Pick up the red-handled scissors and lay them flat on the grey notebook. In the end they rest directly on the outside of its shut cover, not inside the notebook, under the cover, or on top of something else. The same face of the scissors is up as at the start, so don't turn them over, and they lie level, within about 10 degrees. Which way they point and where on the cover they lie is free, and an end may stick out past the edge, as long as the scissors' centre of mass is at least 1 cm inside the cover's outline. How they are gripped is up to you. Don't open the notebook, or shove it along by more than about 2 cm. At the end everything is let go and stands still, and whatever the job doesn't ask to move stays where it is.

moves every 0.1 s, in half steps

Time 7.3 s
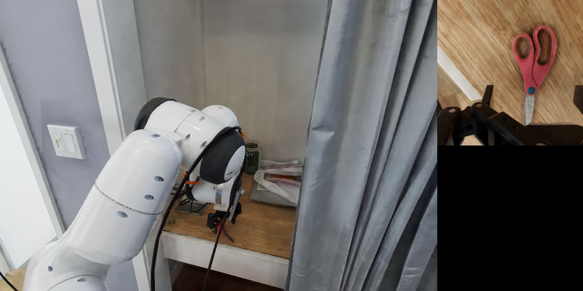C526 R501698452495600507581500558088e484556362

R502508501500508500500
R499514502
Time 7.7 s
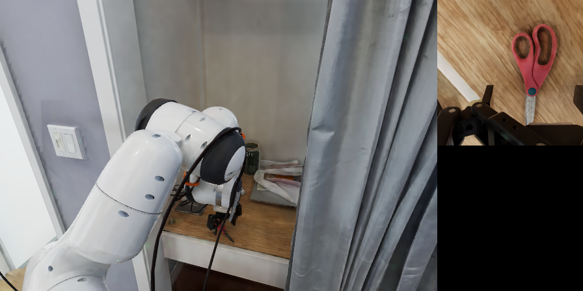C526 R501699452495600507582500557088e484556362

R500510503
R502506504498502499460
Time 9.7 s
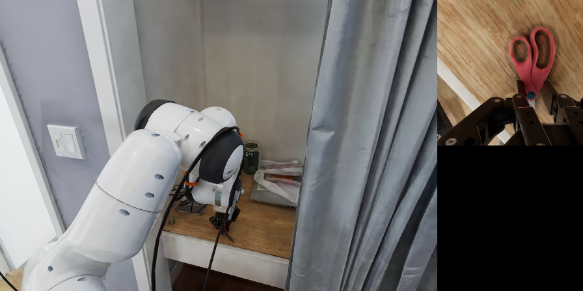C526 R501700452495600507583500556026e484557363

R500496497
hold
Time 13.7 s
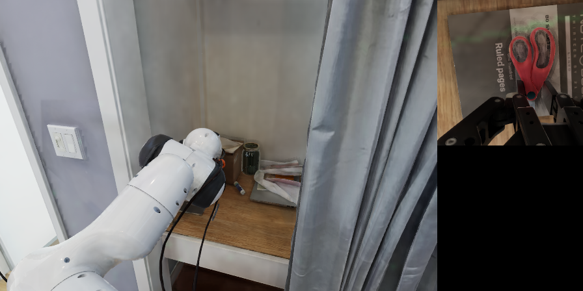C526 R474696501483598505536501593025e475588386

R504508508
R502500507
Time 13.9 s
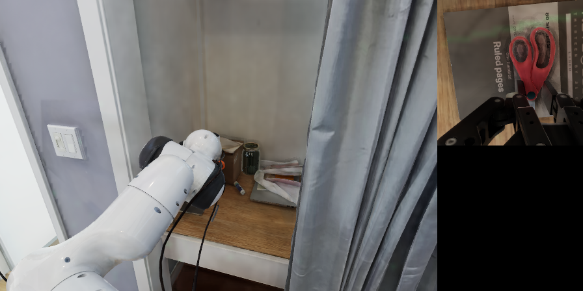C526 R474697501484599505536501593025e475589386

R501496506
R500496503
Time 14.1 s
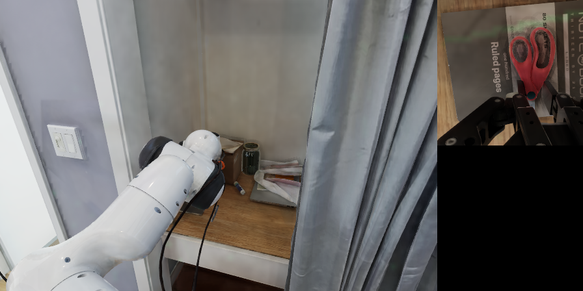C526 R474697502484599506536500593025e475589386

hold
hold
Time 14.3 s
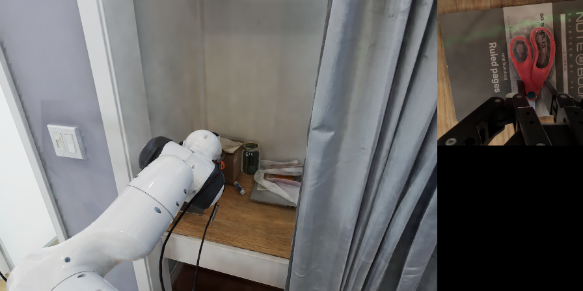C526 R474697502484598506537500593025e475589386

hold
R498500496
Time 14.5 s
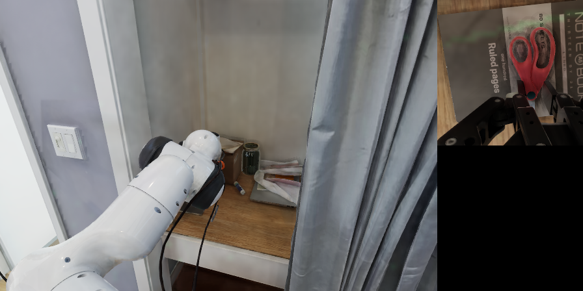C526 R474697502484598507537500593025e475589386

R499500494
R499500494
R499500494
R499500494
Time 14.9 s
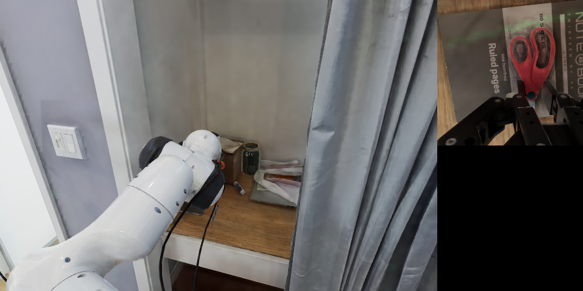C526 R474697502484598507537500593025e475589386

R501498496
R501498496
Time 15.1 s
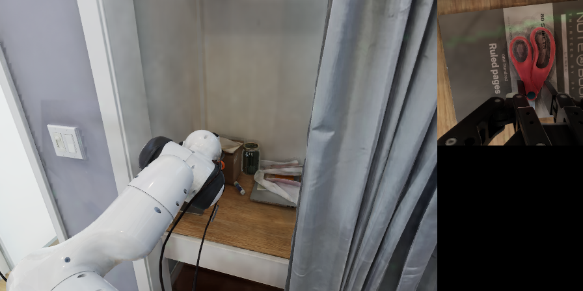C526 R474698502484598507537500593025e475589386

R501496496
R501496496
R501496496500500500515
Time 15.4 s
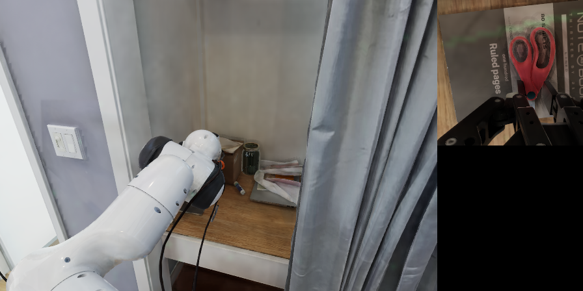C526 R474697502484599506537500593025e475589386

R501496498500500500515
R501498498500500500515
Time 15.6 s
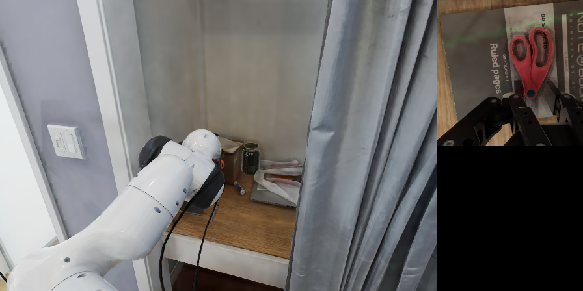C526 R474697502484599507537500593035e475588386

R501498498499500502509
hold
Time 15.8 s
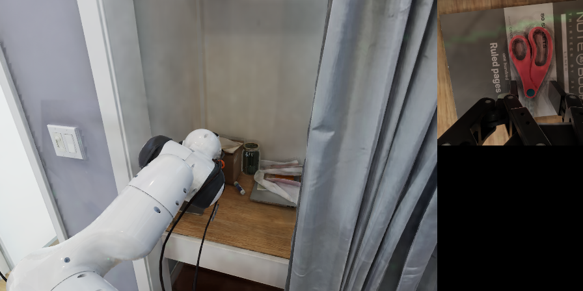C526 R474697502484599507537500593040e475588386

hold
hold
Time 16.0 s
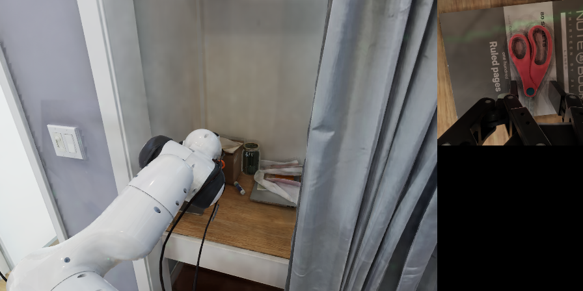C526 R474697502484599507537500593040e475588386

hold
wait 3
R502460497499498502526
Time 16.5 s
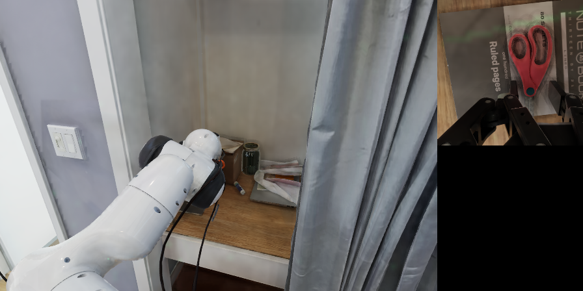C526 R474697502484599507537500593041e475588386

R509420494499498502526
R519374492499498502540
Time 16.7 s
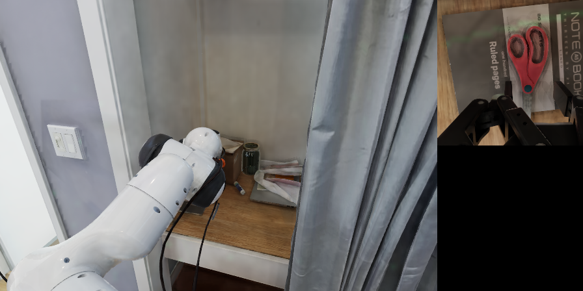C526 R475692502484599507537500593055e476586385

R524344485499498502537
R516380482499498502528
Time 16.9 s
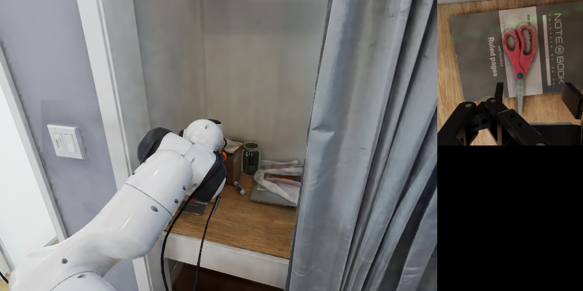C526 R478681503485599507538499593073e476581383

R505430481499498502519
R496478482499496502511
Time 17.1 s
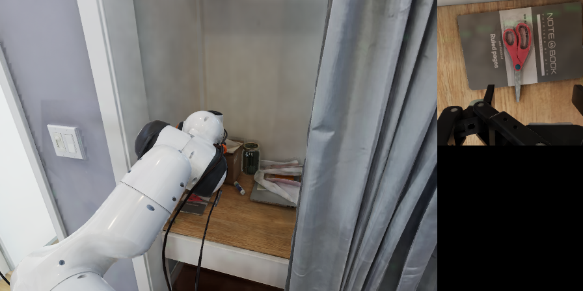C526 R479674502485599507538499592087e476576382

R490504487
R492508491
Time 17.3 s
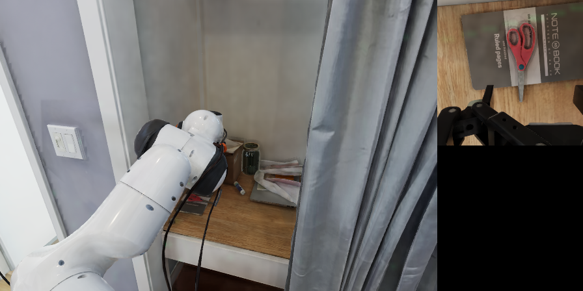C526 R478675500485599506537500593088e476576381

R495504496
hold
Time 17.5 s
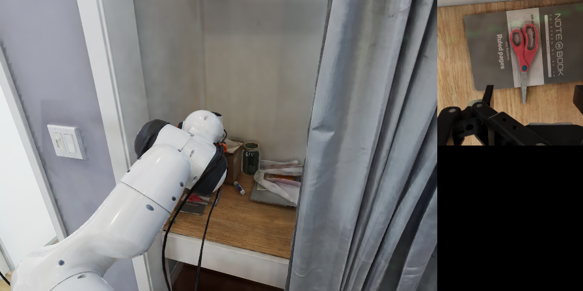C526 R478675500484599506537501593088e476576381

R500496503
R502496504
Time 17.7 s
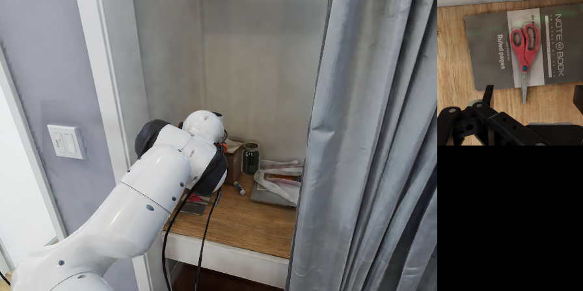C526 R478675500484599506537501593088e477576381

R502496504
R499496504
